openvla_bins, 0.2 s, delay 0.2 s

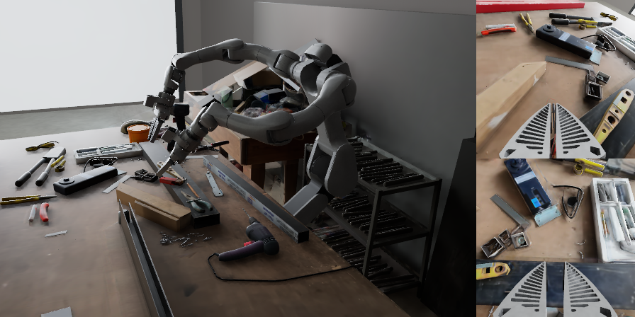R -425 -97 2273, -36 92 16, -42 -32 85, 30. L -329 61 1940, -63 64 44, 14 -46 88, 6. Camera 822, 0 -94 -34

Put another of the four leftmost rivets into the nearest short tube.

128 128 128 128 128 128 64 118 123 148 130 128 130 1
